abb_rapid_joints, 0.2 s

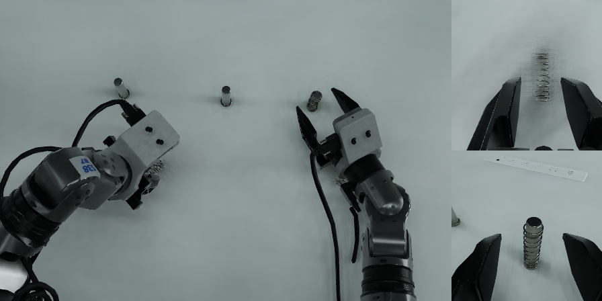R joints -24 -16 1 27 13 -5 31, 371 -128 44, 83 50 -24, 51 -86 -1, 52. L joints -51 47 -29 -13 -68 91 13, 270 103 46, 24 -24 -94, -72 -69 -1, 34. Camera 111 -13 969, 20 1 -98, 5 -100 0
T_ROB_R: MoveAbsJ [-24.3,-16.3,0.6,26.7,13.1,-4.9,31.0], vmax, fine, tool0;
T_ROB_R: g_MoveTo 51.7;
T_ROB_L: MoveAbsJ [-50.9,46.5,-29.1,-13.1,-67.6,91.4,13.3], vmax, fine, tool0;
T_ROB_L: g_MoveTo 33.5;

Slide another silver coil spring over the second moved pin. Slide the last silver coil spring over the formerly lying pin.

T_ROB_R: MoveAbsJ [-20.5,-18.0,0.0,18.0,15.0,0.1,31.0], vmax, fine, tool0;
T_ROB_R: g_MoveTo 52.3;
T_ROB_L: MoveAbsJ [-63.8,43.6,-39.3,2.9,-83.4,94.5,25.2], vmax, fine, tool0;
T_ROB_L: g_MoveTo 34.4;
